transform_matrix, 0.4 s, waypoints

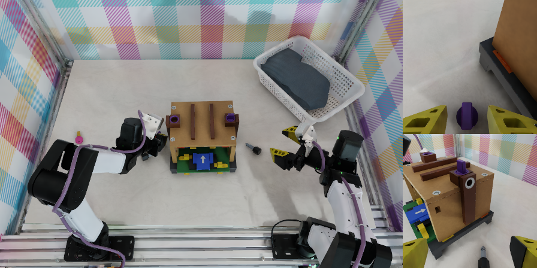R 260 -227 189, 59 78 -21, 80 -60 0, 68. L 374 153 44, 69 -38 -62, -47 -88 1, 33. Camera -159 -6 967, 50 1 -87, -1 -100 -1
right matrix: 0.125 0.799 0.588 0.260 0.174 -0.601 0.780 -0.227 0.977 0.005 -0.214 0.189; gripper: 0.068
left matrix: 0.546 -0.472 0.692 0.374 -0.285 -0.882 -0.376 0.153 0.788 0.008 -0.616 0.044; gripper: 0.033

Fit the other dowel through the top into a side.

right matrix: 0.125 0.799 0.588 0.261 0.175 -0.601 0.780 -0.227 0.977 0.006 -0.215 0.190; gripper: 0.069
left matrix: 0.546 -0.471 0.693 0.374 -0.285 -0.882 -0.375 0.153 0.788 0.007 -0.616 0.043; gripper: 0.000
